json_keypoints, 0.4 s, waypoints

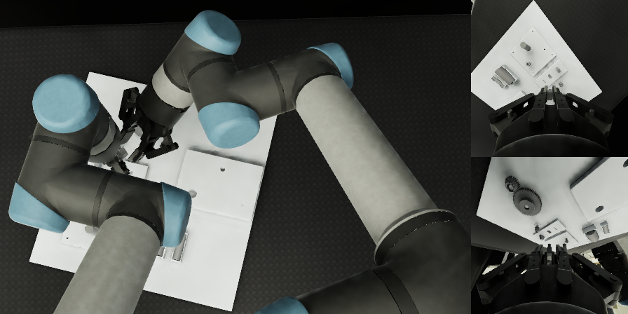R 518 204 108, -36 55 -75, -84 -54 0, 30. L 498 236 116, 0 0 -100, 84 53 0, 11. Camera 246 34 1099, 24 -1 -97, -5 -100 0
{"right": {"points": [561.3, 137.5, 197.8, 539.3, 217.7, 107.7, 497.2, 190.4, 107.7]}, "left": {"points": [497.2, 236.8, 236.0, 511.1, 244.8, 116.0, 484.6, 228.0, 115.9]}}

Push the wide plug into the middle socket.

{"right": {"points": [570.3, 122.2, 225.3, 550.3, 199.9, 132.6, 508.1, 172.6, 132.4]}, "left": {"points": [497.0, 237.5, 235.5, 506.0, 242.8, 115.6, 489.0, 231.9, 115.5]}}
